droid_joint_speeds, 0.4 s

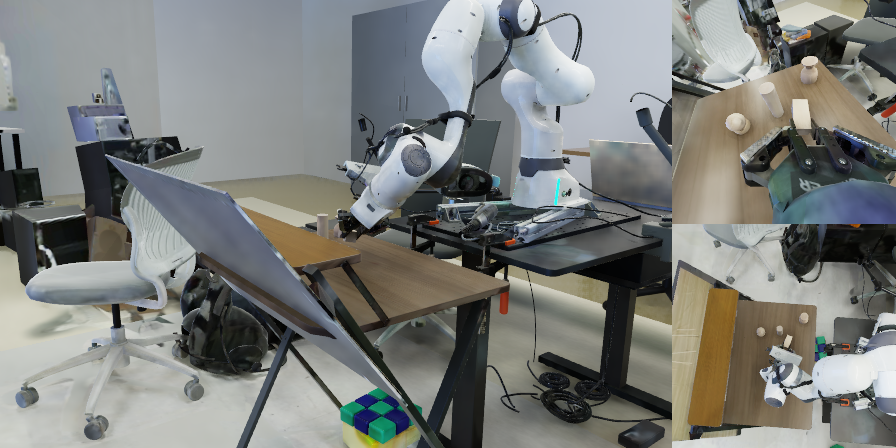R joints 12 47 -4 -104 -58 120 -20, 581 -88 51, -4 -78 -62, -96 20 -19, 30. Camera 1327 1075 391, -50 -83 -22, -86 52 0

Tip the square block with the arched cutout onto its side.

[0.13, -0.11, -0.10, -0.15, 0.05, 0.17, 1.14, 1.00]
